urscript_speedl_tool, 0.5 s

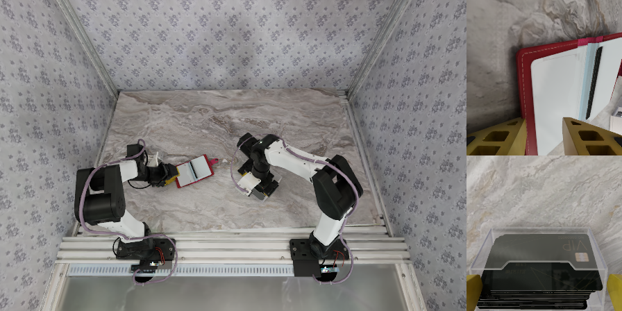R 89 892 392, -6 100 -7, -74 0 68, 92. L -230 934 444, 65 71 27, 66 -70 27, 24. Camera 955, 0 87 50, 100 0 0

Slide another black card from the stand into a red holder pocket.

speedl(in_tool([0.002, 0.000, 0.000, 0.00, 0.01, 0.00]), a=5) # right
rq_move(16) # right
speedl(in_tool([0.000, 0.000, 0.000, 0.00, 0.00, 0.00]), a=5) # left
rq_move(192) # left
